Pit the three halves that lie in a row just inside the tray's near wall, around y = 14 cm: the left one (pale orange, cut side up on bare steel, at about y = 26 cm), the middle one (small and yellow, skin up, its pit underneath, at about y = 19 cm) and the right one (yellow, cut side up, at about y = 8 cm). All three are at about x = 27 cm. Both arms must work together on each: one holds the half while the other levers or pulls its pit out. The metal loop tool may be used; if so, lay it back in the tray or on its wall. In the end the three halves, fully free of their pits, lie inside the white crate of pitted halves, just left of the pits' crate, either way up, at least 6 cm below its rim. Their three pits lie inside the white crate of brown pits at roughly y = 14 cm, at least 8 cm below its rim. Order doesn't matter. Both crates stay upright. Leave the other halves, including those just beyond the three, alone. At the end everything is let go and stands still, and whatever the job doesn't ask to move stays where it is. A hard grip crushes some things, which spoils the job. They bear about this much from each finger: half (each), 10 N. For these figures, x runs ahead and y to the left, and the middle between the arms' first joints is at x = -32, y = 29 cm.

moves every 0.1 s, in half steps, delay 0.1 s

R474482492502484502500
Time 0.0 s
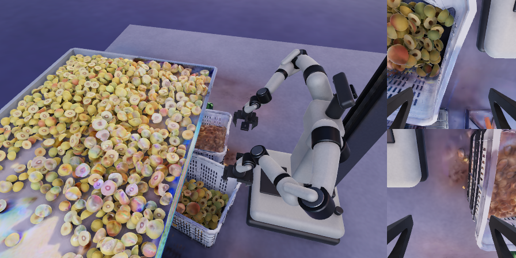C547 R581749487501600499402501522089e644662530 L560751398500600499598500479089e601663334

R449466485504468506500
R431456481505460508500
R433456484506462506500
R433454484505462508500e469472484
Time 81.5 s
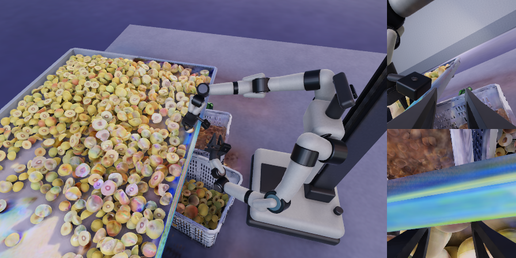C547 R500744482479597509457499409046e589671485 L539729459512471595588547503032e593719362

R498498498500500500495
R498498498500498500508
hold
hold
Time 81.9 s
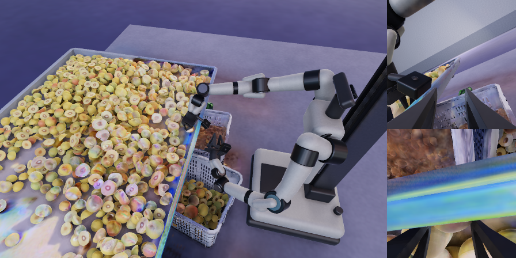C547 R500744482479597509457499409045e589671485 L539729459512471595588547503032e593719362

hold
hold
hold
R500498498500500500519
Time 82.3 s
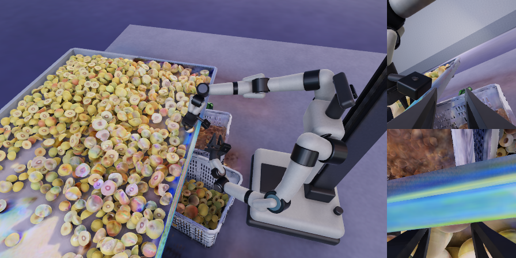C547 R500744482479597509458500409045e589671485 L539729459512471595588547503032e593719362

R500498498500500500519
R500500500500500500512
hold
hold
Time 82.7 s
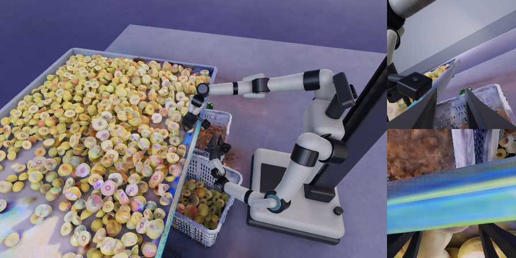C547 R500745482480597509458500409063e589671485 L539729459512471595588547503032e593719362

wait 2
R504500502500496500500
R508500503500490500500
R510498501500484500500
R508494507500486502500
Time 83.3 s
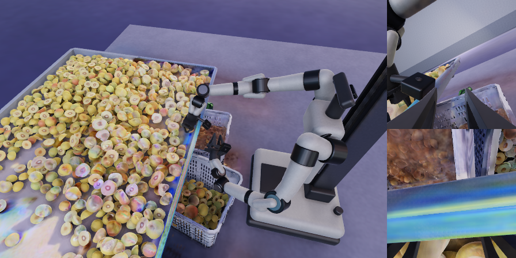C547 R501745481480598509462500407064e589672485 L539729459512471595588547503032e593719362

R506496506500492502500
R502496506
R500498506
hold
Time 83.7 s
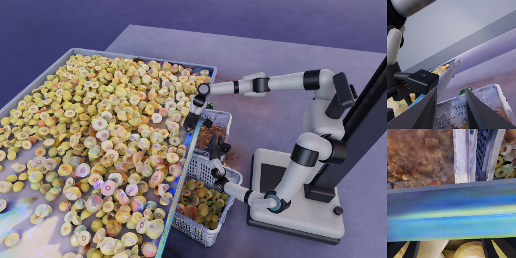C547 R502745482479597508467500406064e590671487 L539729459512471595588547503032e593719362

hold
hold
hold
hold
R502502502498498498500
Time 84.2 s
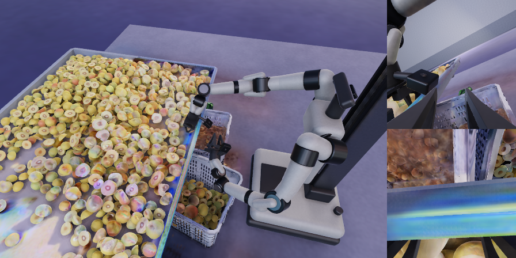C547 R502745481478597507467500405064e590671487 L539729459512471595588547503032e593719362

R502504500
R503508492498498498496
R503510486
R503508492498498500495
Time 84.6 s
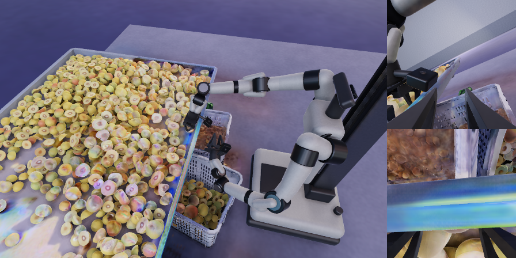C547 R502744482478597507468500405061e590671487 L539729459512471595588547503032e593719362

R502504496498500500495
R498500500500500500495
R498498500500500500495
R498500496500500500495
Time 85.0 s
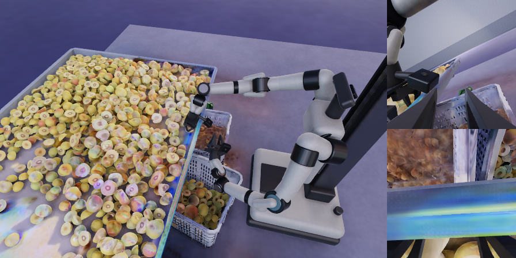C547 R502745482478597507468499405054e590672487 L539729459512471595588547503032e593719362

R502502496
hold
hold
hold
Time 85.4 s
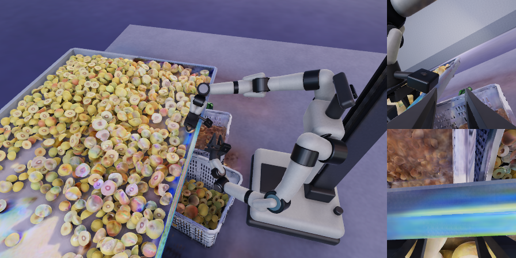C547 R502745481479598506469500405050e590672487 L539729459512471595588547503032e593719362

R500500502500500500495
R500500502500500500495
R500502502500500500495
R500502502500500500508
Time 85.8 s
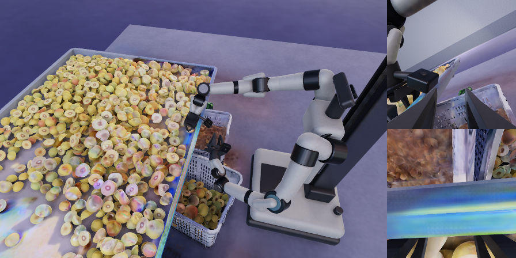C547 R502745481479597506469499405049e590672487 L539729459512471595588547503032e593719362

hold
hold
hold
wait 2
R500500498500500500514
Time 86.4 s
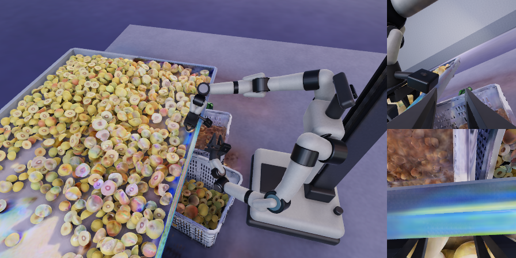C547 R502745482479597507469500405049e590672487 L539729459512471595588547503032e593719362

R500500498500500500510
R500500498500500500505
hold
hold
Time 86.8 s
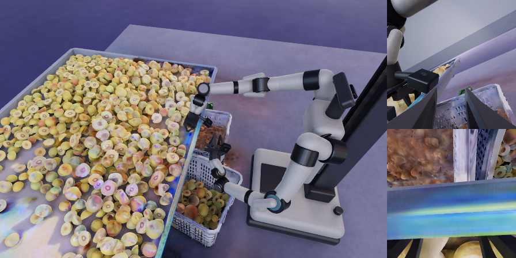C547 R502745482479597507469500405059e590672487 L539729459512471595588547503032e593719362

hold
R500500498
R500502500
R498504502
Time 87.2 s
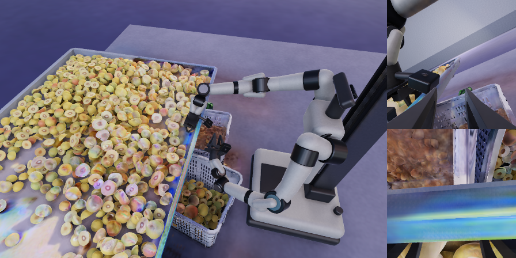C547 R502745482479598507469500405059e590672487 L539729459512471595588547503032e593719362

R498506500
R500506498500500500495
R500504496498500500495
R500502496500500500495
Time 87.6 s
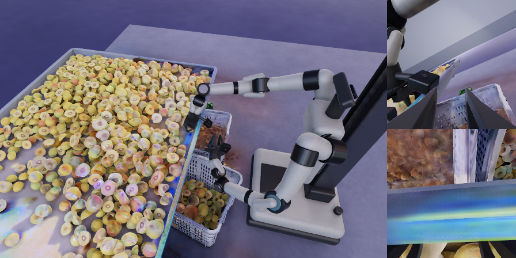C547 R502745482479597507469500405055e590672487 L539729459512471595588547503032e593719362

R500504496500498500495
hold
hold
hold
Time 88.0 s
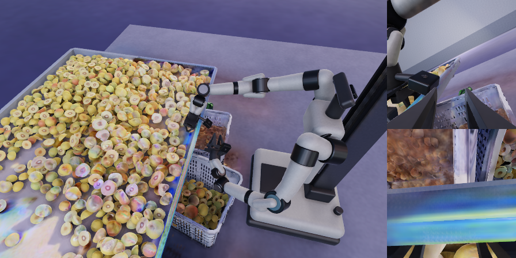C547 R502746482478597507469500405051e590672487 L539729459512471595588547503032e593719362

hold
R502502498498500500495
R502502498500500498508
hold
hold
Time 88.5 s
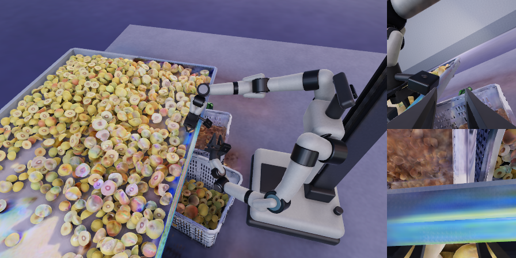C547 R501746481478597506469499405051e590673487 L539729459512471595588547503032e593719362

hold
R502500504
hold
hold
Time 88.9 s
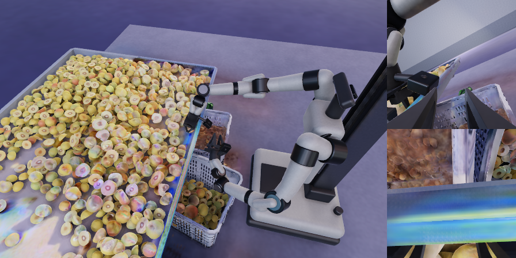C547 R501746481478597506469499405051e590672487 L539729459512471595588547503032e593719362

hold
R496480502501494508500
R492462501503490516500
R490434501494492526500
R494416500488494527500
R498408506482504525500
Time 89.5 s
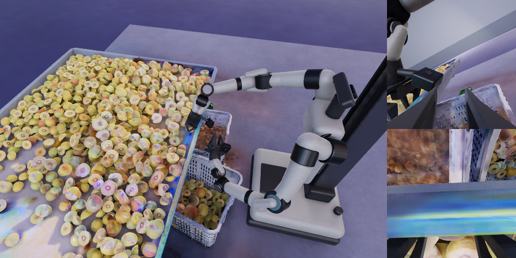C547 R502741479469595504475496403051e595669495 L539729459512471595588547503032e593719362

R505422514479512519500
R523450516480518501500
R531468512479524489500
R530470508477524484500
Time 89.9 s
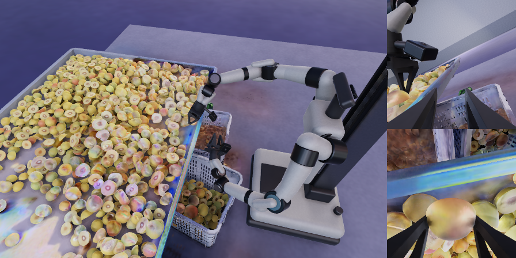C547 R505729480464593492467479408051e603664506 L539729459512471595588547503032e593719362

R530470506477524484500
R531470510479524485500
R533470510479524485500
R534470508477524484500
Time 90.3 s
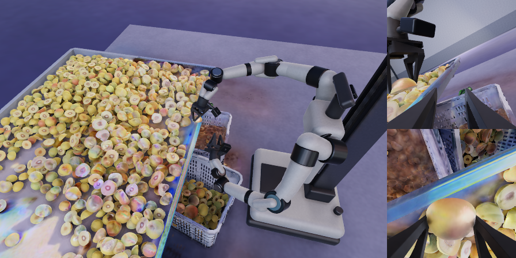C547 R513725480474595481449470420051e607661510 L539729459512471595588547503032e593719362

R534472508477526482500
R532474508479526483500
R532476506479524485500
R532478502477524484500e530496526
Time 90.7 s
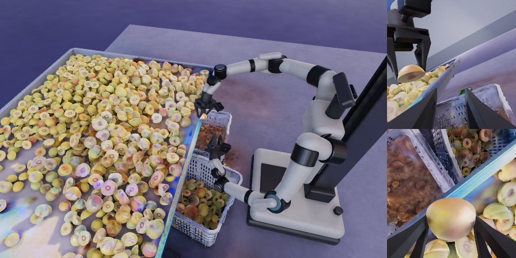C547 R520721481483593468431466436051e612659514 L539729459512471595588547503032e593719362

R532482504477524482500
R530488502477524482500
R530492502477524480500
R532496498477524480500
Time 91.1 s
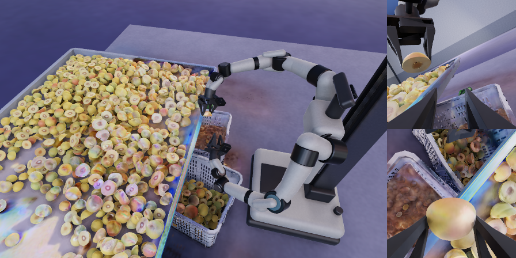C547 R526718480488589455418466455051e618658518 L539729459512471595588547503032e593719362

R530500498477524482500
R528502498475524482500
R524504496475526482500
R524504494477526482500 L503496512
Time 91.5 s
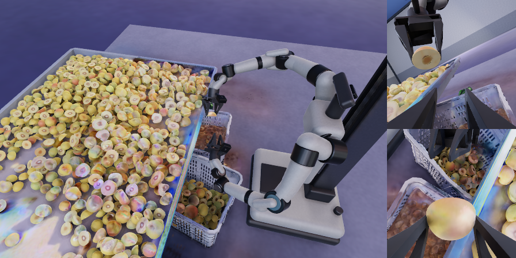C547 R532718479492581442407472475051e623658521 L539729459512471595588547503032e593719362

R524506494477524482500 L505492522
R522504493475524482500 L504490530
R524506496475526480500 L506486532
R522506495479524483500 L504486530
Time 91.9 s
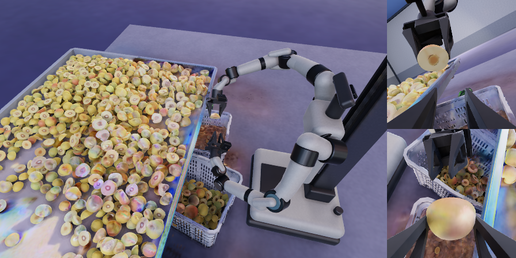C547 R537720478491571430402483495051e627658524 L540729462512470595589546503032e593720363

R518504497483520487500 L502488524
R514502497485516489500 L503492520
R508500499492510493500 L503496514
R506502498494508496500 L503496512
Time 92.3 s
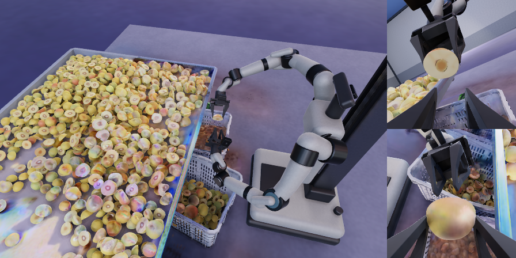C547 R540721477489563423401493508051e630659525 L541727466512470595589546503032e592720365

R506498494492508495500 L501496512
R510500497490510493500 L501494514
R510502497490510493500 L501494514
R508502499492510493500 L503494514
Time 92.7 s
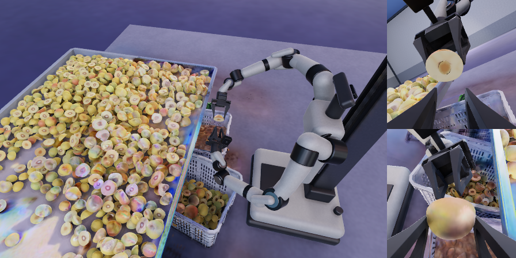C547 R542721476487559420401497514051e632659526 L541726468512470595589546503032e592720365

R506500498494508494500 L503496512
R504498498496506496500 L501496508
L500498506
L500500504
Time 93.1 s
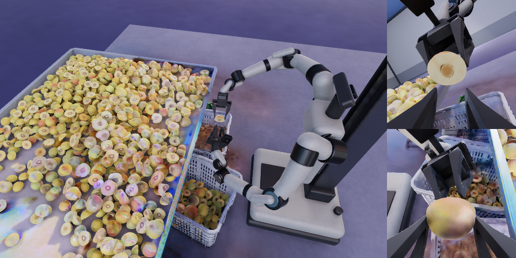C547 R543722476486556419402501518051e633659526 L541725469512470595589546503032e592720366

hold
hold
hold
hold
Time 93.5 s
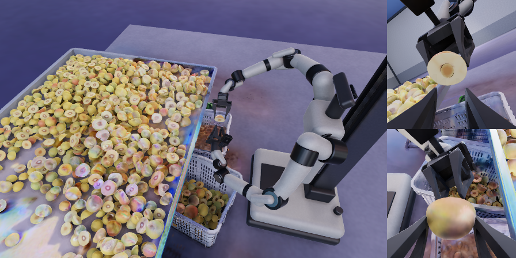C547 R543721476486556419402501518051e633659526 L541725469512470595589546503032e592720366

hold
L501492512498502494500
L503484520497504488500
L503476522499506486500
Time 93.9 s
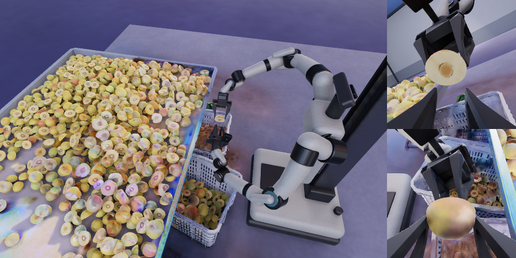C547 R543721476486556419402501518051e633659526 L542725472513472595590544501032e591720366

L497478520499504486500
L501486520499504492500
L507488520
L503488520
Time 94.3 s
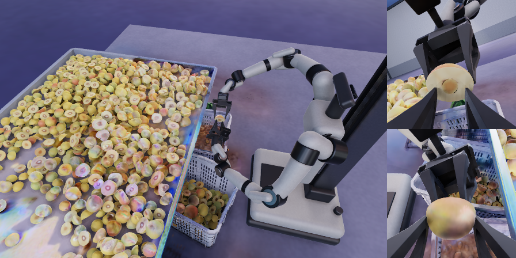C547 R543721476485556419402501519051e633659526 L542722476513472595593537498032e590718367

L505488520
R500500496 L505486520
R501500492 L507484518
R501500488 L507484518
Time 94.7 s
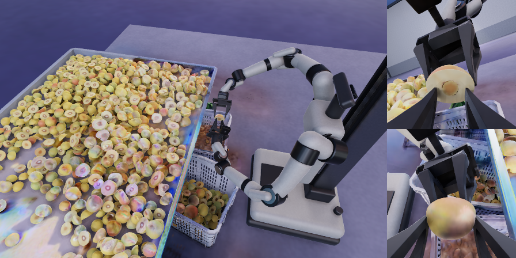C547 R543721478484557419402501520051e634658527 L542722478513473595593537498032e589718368

R503500486 L509482521
R503500486 L509480523
R503500482 L511480521
R503500480498494500500 L511480519
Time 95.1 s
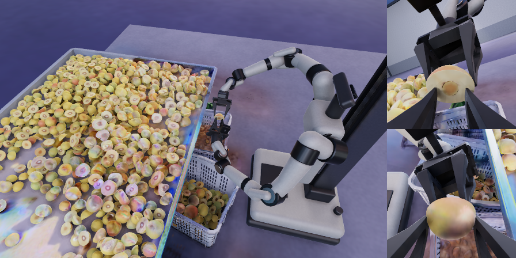C547 R542721479483557420402501522051e634658527 L542721479512473596593536499032e589718368

R503502478498494500500 L513482519
R503502478498494500500 L513480517
R503502478498494500500 L513482517
R504502476498494500500 L513482515
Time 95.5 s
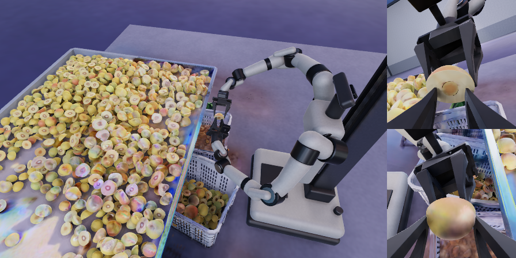C547 R542721479483558420402501522051e634658527 L542721480511473596593536499032e589718369

R504502476498494500500 L513480515
R504500476496494500500 L513480515
R506500476496492500500 L513480515
R504502476496494500500 L513480515
R504502476498494500500 L513480515
R504502476498494500500 L513480515502506502500
R506502476496494500500 L513480515502510504500
R506500476496492500500 L513480515504510504495
R506500474496492500500 L513480513504508502495
R506500472496492500500 L513480511504504502493
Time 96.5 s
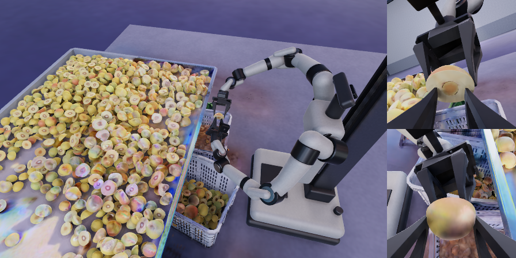C547 R542721480482558421403501523051e635658527 L541722480513475596593537497030e588717369

R506500472496492500500 L513480511506504502493
R506500472496492500500 L513478511506506502493
R506500470496492500500 L513480511506506502493
R506502472496492500500 L511480511506504502493
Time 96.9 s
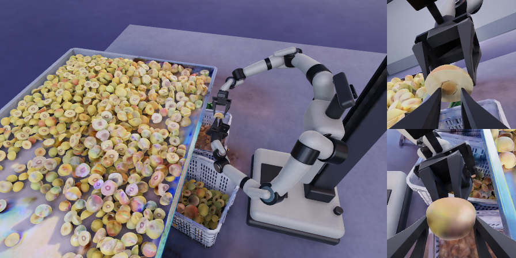C547 R542721480482558421403500523051e635658527 L542722481514475596593537496022e588717369

R508502472496492500500 L511480511506504502493
R506500470496492500500 L511480511506504502493
R506500472496492500500 L513480511506504502493
R506500472496492500500 L513480511506504502493
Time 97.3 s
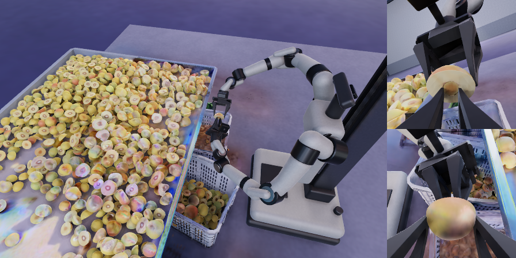C547 R542721480482558421403501522051e635658527 L541722481514475596593537497016e588717369

R506500472496492500500 L513480511506504502495
R504500472496492500500 L513480511506504502495
R504500472496492500500 L513480511504504502507
R506500472496492500500 L513480511504504502500
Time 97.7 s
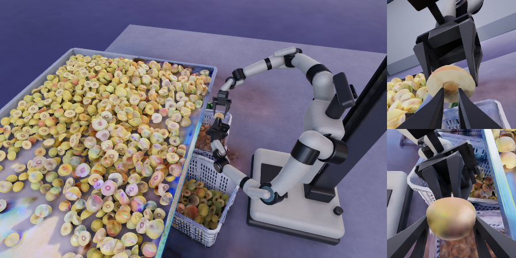C547 R542721480482558421403501522051e635658527 L541722481514475596593537497016e588717369

R506500472496492500500 L515480511506506502500
R506500472496492500500 L515480511506506502500
R504500474496492500500 L513480511506504502500
R504500472496492500500 L513480511504504502500
R506500472496492500500 L513480511506504502500
R506500474496492500500 L513480511506506502500
R506500474496492500500 L512486499504504502500
R506498476496492500500 L509490487506504502500
R505498480496492500500 L506496474506504502500
R505496490498494500500 L502500468
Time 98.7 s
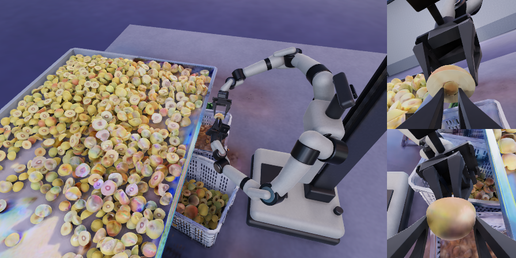C547 R543721479484557420402501521051e634658527 L542721479514474596593537496016e589717368

R504494506 L497510458
R505492522 L493514449
R510494531504500502500 L490528467484496501500
R511496541510502507500 L493538491468492502500
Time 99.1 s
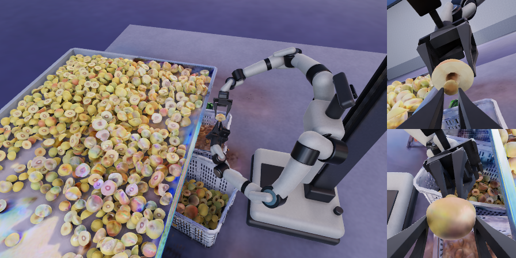C547 R544721478486557419402502518051e635658527 L542723473516474595592538495016e590717365

R515500539512502507500 L496538504460490505500
R516500535512500507500 L492532501462490506500
R516498533512500507500 L492536499462488506500
R514498535514500507500 L492540499460488505500
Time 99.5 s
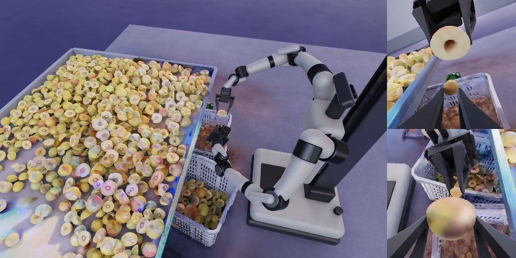C547 R547721486483561423402498520051e639656527 L541731474510500600592538491016e588709359

R514498535514500507500 L494538502462490504500
R514498533512500507500 L490532501462490506500
R516498533512500505500 L490534501462490506500
R514498533514500505500 L492532501462490506500
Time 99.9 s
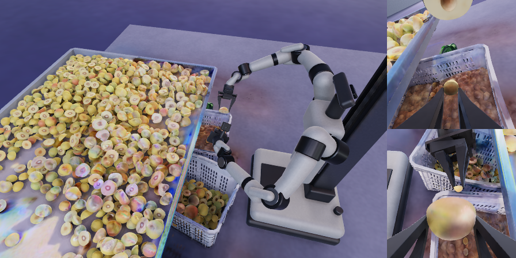C547 R550721492481567428402493520051e643653528 L541740476502529596592536487016e585702357

R512496529514500507500 L492532503462488506500
R510496525512500507500 L496530506464490504500
R511498523510500507500 L497528510464492504500
R509498523508500505500 L495528512464492506500
